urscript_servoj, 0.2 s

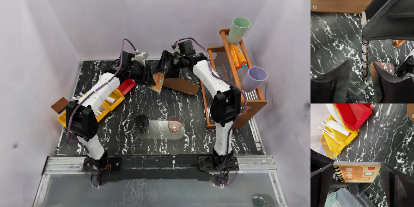R joints 22 117 111 -39 -34 36, 437 -14 225, 35 73 -59, 16 -66 -73, 81. L joints -23 101 91 -34 29 -18, 378 37 219, 38 -70 -60, -44 -71 55, 33. Camera -176 2 947, 50 2 -86, 0 -100 -2
servoj([0.3822, 2.0357, 1.9326, -0.6729, -0.5933, 0.6363]) # right
rq_move(26) # right
servoj([-0.4031, 1.7673, 1.5905, -0.5974, 0.5094, -0.3172]) # left
rq_move(163) # left

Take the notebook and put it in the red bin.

servoj([0.3822, 2.0357, 1.9326, -0.6745, -0.5927, 0.6363]) # right
rq_move(142) # right
servoj([-0.4177, 1.7701, 1.5853, -0.5750, 0.4889, -0.3314]) # left
rq_move(255) # left
